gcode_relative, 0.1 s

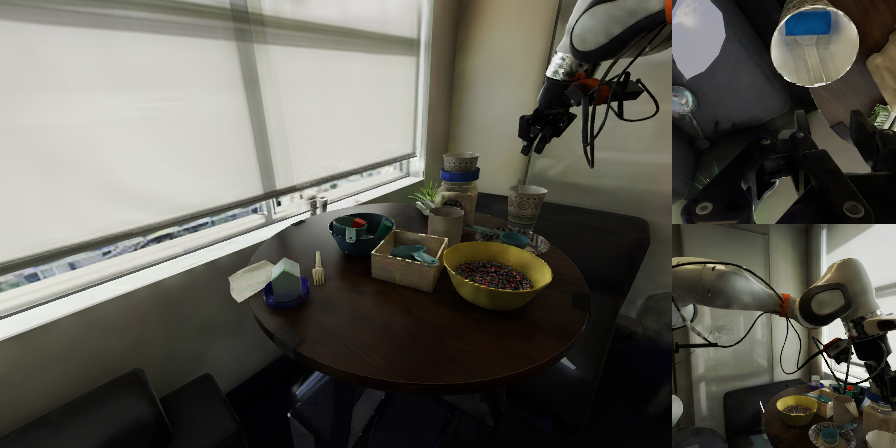R 552 -319 217, 27 -18 -95, 55 84 0, 37. Camera 373 545 350, 69 -62 -38, -69 -72 -8

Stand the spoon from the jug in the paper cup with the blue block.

G91 G1 X0.0 Y0.0 Z0.0 A0.0 B0.0 C0.0 S36.4
